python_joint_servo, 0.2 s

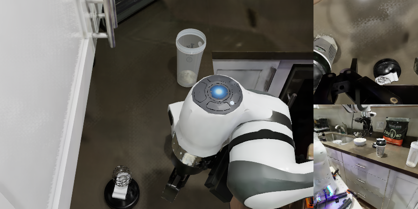R joints -1 -12 13 -128 -1 124 24, 506 102 172, 12 -4 -99, 18 98 -1, 88. Camera 448 437 906, 19 -56 -80, -95 -32 0
arm.servo_j([-0.021, -0.211, 0.229, -2.241, -0.017, 2.158, 0.418])
arm.gripper.move(0.088)

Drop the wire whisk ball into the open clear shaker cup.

arm.servo_j([-0.053, -0.005, 0.211, -2.032, -0.014, 2.262, 0.498])
